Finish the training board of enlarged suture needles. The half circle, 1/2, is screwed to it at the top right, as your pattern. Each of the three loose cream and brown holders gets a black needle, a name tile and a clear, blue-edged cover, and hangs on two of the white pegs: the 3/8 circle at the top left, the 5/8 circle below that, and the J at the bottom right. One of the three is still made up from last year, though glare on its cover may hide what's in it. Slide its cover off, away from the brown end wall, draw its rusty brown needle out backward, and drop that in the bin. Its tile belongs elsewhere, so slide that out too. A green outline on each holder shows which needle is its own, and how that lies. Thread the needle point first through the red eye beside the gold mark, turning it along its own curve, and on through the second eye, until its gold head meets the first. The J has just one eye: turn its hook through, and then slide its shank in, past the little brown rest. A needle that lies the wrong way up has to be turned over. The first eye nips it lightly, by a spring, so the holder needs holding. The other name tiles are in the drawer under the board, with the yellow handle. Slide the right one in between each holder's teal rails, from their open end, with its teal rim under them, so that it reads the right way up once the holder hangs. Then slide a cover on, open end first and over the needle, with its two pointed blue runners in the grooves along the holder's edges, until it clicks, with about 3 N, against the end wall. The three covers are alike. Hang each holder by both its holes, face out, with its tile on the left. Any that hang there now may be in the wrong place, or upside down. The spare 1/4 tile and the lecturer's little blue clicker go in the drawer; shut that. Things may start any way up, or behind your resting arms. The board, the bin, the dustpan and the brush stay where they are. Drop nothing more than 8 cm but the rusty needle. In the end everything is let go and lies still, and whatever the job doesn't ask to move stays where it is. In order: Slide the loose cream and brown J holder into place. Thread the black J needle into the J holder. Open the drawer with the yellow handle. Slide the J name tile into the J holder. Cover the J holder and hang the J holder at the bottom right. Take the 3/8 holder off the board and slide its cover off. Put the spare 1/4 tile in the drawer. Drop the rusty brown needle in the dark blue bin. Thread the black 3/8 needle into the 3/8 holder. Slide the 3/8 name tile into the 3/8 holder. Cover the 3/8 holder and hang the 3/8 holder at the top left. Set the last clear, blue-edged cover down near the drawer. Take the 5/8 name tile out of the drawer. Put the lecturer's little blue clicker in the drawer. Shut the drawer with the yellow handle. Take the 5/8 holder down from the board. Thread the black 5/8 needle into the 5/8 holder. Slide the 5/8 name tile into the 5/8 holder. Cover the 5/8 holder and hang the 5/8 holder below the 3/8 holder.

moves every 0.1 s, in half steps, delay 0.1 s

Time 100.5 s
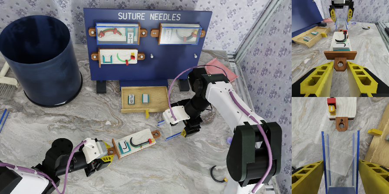C559 R546694337472595488458499591070 L488698311584536540543500410028

R489500495
R479502493499500502490
R472502490
R463502489498500504490
R461498490
R466496492501504503490
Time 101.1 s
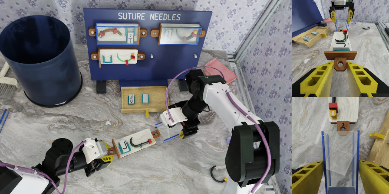C559 R543695335471595485457500590070 L488698311584536540543500410028

R477496497501506503490
R485494500502506501490
R490490504504506502490
R490490502
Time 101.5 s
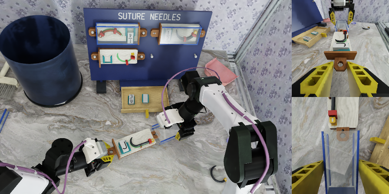C559 R541696334470594485458501591070 L488698311584536540543500410028

R490490502
R491490501
R493488501
R495488502
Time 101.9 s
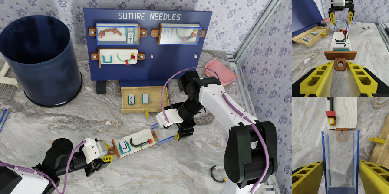C559 R540696334470594485459501591070 L488698311584536540543500410028

R497488503
R499488502
R499488502
R499492502
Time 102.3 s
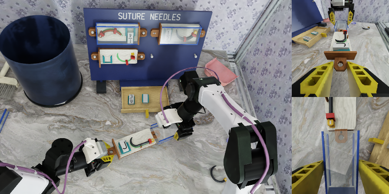C559 R540695334470594486460500591070 L488698311584536540543500410028

hold
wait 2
R493502497
R483502493
R483502493
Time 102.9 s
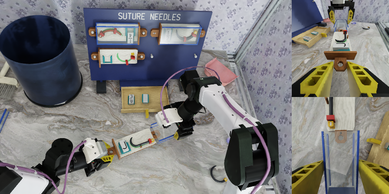C559 R539694334469594487459499591070 L488698311584536540543500410028

R491500496
hold
hold
hold
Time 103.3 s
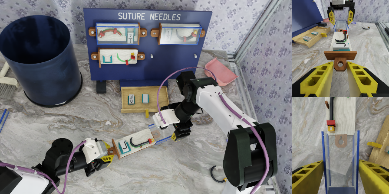C559 R537695333470594486459500591070 L488698311584536540543500410028

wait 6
R494500498
R486500496500498500490
R484498496
R481498494
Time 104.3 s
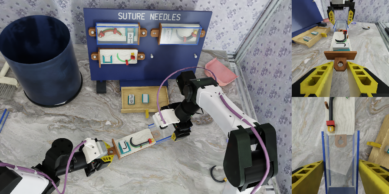C559 R537695333469594487459500591070 L488698311584536540543500410028

R485498494
R489498495
R493498497
R494498498
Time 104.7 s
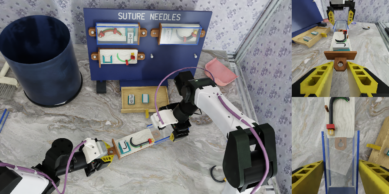C559 R536694333470594487459500591070 L488698311584536540543500410028

R494498498
R494498498
R494498498
R494498498
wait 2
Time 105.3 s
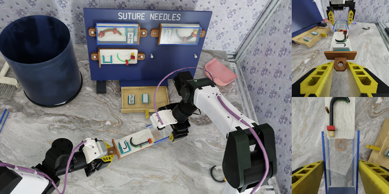C559 R535694333470594487459500591070 L488698311584536540543500410028

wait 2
R493498497498500506490
R488496493495500511490
R481496490495500511490
R473496486498498510490
R465496485499498506490
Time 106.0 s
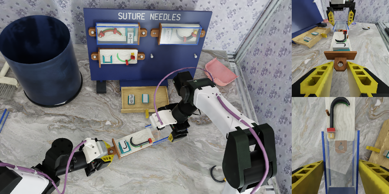C559 R534694332468594486459499591070 L488697311584536540543501410028

R458496482
R456498481499500502490
R457498479500500500490
R460498481500502500490
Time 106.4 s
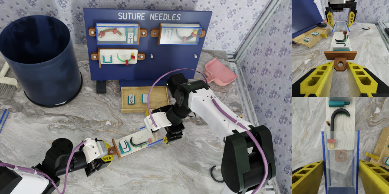C559 R529694330468594486458499591070 L488697311584536540542501409028

R464498483
R479498489
R487500495
R494500498
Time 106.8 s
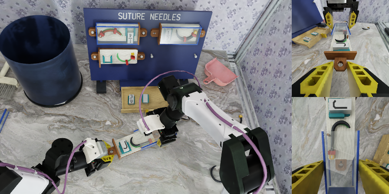C559 R524694327468594487458499591070 L488697311584536540542501409028

R496500500
R496500500
R496500500
R496500500
R496500500
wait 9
R482500492
R466498488500498500490
R448498478
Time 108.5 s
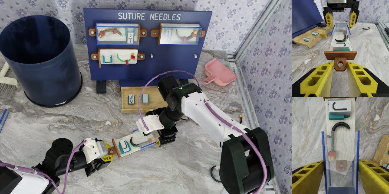C559 R522694327468594487459499591070 L488697311584536540543501410028

R439498474
R439496474
R443496476
R450496479
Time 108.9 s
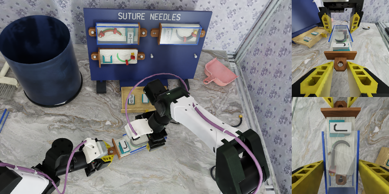C559 R514694323469594487458499591070 L488697311584536540543501410028

R454496480
R455496483
R455494483499500502490
R454494485498500504490
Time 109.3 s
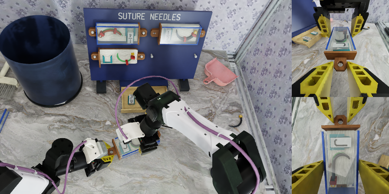C559 R507694319469594487459499591070 L488698311584536539542500409028

R458494486
R459494489 L499496502
R461492490 L500496504
R463492491498500506490 L502494505
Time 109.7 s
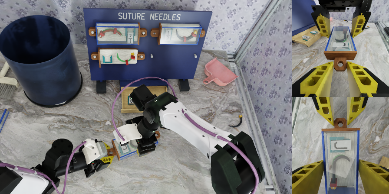C559 R506694319470595488459499591070 L487698310584537539542500409028

R463492491497500507490 L502494505
R474492495498500506490 L502492505
R487494501497500503490 L502492505
R492494503 L503492503
R497494507499500502490 L503492503
R497494507 L502492505
R497494507 L502492505
R497494507 L502492505
R497494507 L502492505
R497494507 L502494505
R497494507 L503494503
R497494507 L503494503
R495494507 L503494503
R494498504 L501496503
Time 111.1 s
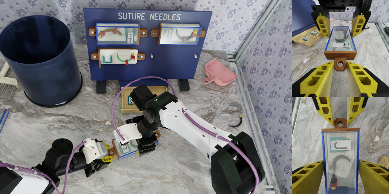C559 R507694319471595488459499591070 L488698311584537539542500409028

R495500502
R495500502
R495500502
R495500502 L500500500501500498519
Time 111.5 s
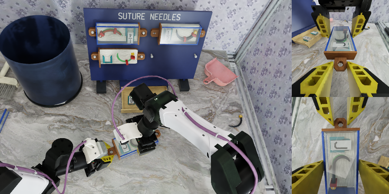C559 R507694319471595487459499591070 L488698311584537540543500410028

R496500500 L500500500501500498519
L500500500501502498515
R511512505503502493490
R514514504504502491490
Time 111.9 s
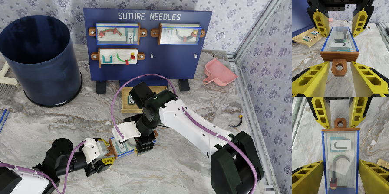C559 R504692319466593485458499591070 L488698311584537540543500410046

R514512504503502493490 L502498496
R514514504503502493490 L502498496
R514512502503502493490
R514512502501500492490 L502500496
R513510501501500492490 L502504496
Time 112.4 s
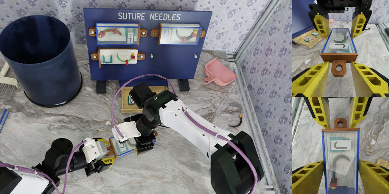C559 R505693319467593486459499591070 L488697311585535540543501410046

R511506500 L500506496
R507506499 L500506496
R522496505 L499504497
R537488509497502497490 L498504499
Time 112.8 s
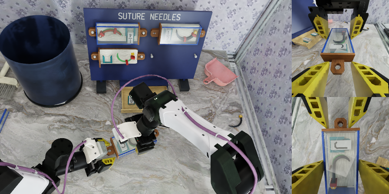C559 R505693320468594488459498591070 L488697311585535539542501409046

R550476530506504501490 L498504499
R562464548514504502490 L498504499
R563446581539506510490 L498504499
R559428607563508516490 L498504499
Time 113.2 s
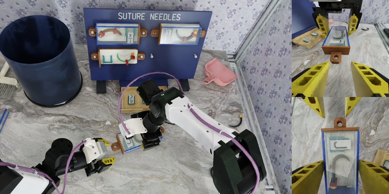C559 R512693325469595490462497593070 L488697311585535539542501409046

R558408635586510523490 L498504499
R555394658599512527490 L498504499
R554392671606514527490 L498504499
R551388672606514526490 L498504499
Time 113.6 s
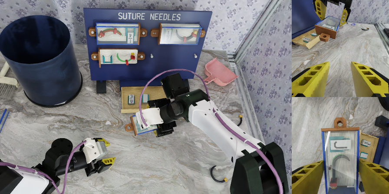C559 R523687340462590521472467590070 L488697311585535539542501409046

R548384664605512523490 L499504497
R545372660608510522490 L499504497
R544364651606510521490 L499504497
R543356644604510520490 L499504497
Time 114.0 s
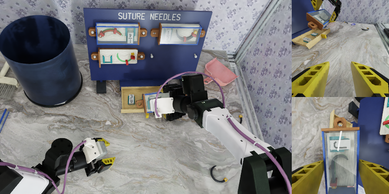C559 R534682361459570558484432571070 L488697311585535539542501409046

R537362629597510517490 L499504497
R531376615589508516490 L499504497
R526400593574506514490 L499504497
R525412578563504511490
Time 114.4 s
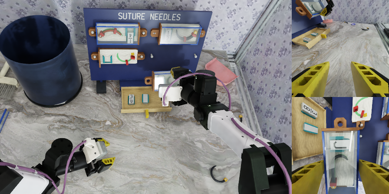C559 R539674375460548578492414550070 L488697311585535539542501409046

R518416560553504509490
R513416547546502509490
R505420535540500508490
R504426526534498506490
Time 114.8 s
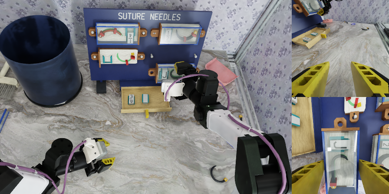C559 R542672382461537585496408538070 L488697311585535539542500409046

R504432521530498506490
R505436519528498505490
R503440519526498505490
R503440519526498505490
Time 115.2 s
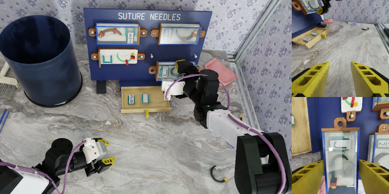C559 R542671383461534586496407535070 L488697311585535539542500409046

R502444516524498506490
R499450513520498504490
R498460510516498503490
R497468507512500503490
